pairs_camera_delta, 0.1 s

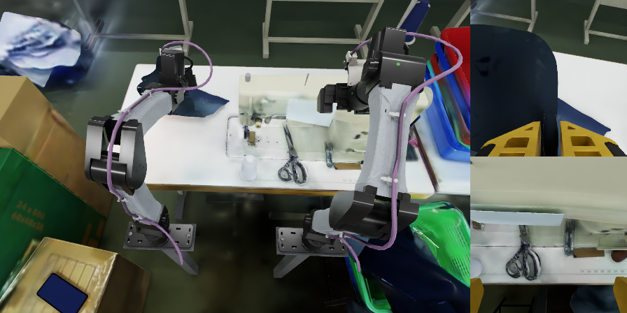R 280 -130 690, 1 4 100, 100 3 -2, 93. L -173 -270 893, -2 -49 87, 99 -15 -6, 9. Camera 838, 0 -50 -86

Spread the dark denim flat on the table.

R: position x=+0 y=+0 z=+0 grip=+1 | L: position x=+1 y=-1 z=-1 rotation rx=+0.2 ry=+0.3 rz=-0.2 grip=-9
